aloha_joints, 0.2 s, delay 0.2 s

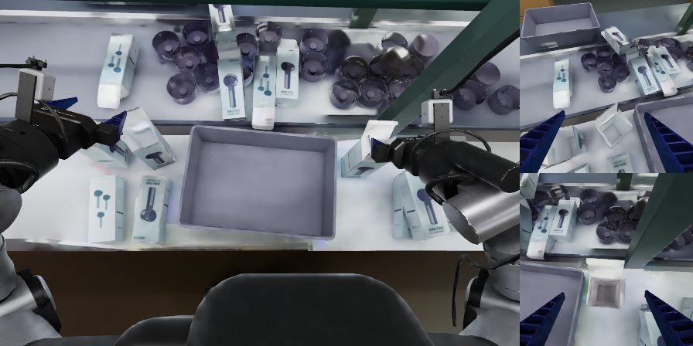R joints -18 -53 -13 -138 -52 98 -59, 401 -306 280, 66 6 -75, 7 -100 -2, 103. L joints -15 47 29 -131 60 88 83, 440 311 337, 77 -24 -59, -28 -96 2, 103. Camera 167 11 884, 25 -3 -97, 0 -100 3
[-0.265, 0.815, 0.499, -2.281, 1.044, 1.542, 1.452, 1.00, -0.314, -0.917, -0.233, -2.404, -0.907, 1.713, -1.021, 1.00]

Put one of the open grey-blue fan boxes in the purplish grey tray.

[-0.265, 0.815, 0.499, -2.281, 1.044, 1.542, 1.452, 1.00, -0.356, -1.017, -0.088, -2.404, -0.923, 1.735, -0.835, 1.00]
